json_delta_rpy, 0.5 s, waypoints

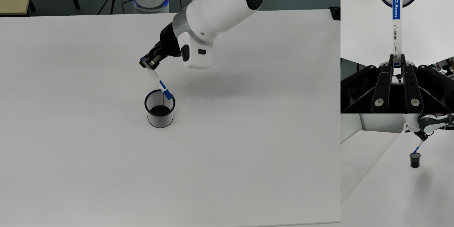R 620 49 232, -11 -59 -80, 89 -43 19, 15. Camera 1066 116 852, -43 0 -90, -3 100 2

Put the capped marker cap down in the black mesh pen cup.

{"arm": {"position": {"x": 41.5, "y": -9.6, "z": 8.0}, "rotation": {"roll": -7.4, "pitch": 10.8, "yaw": 17.9}, "grip": 0.00}}
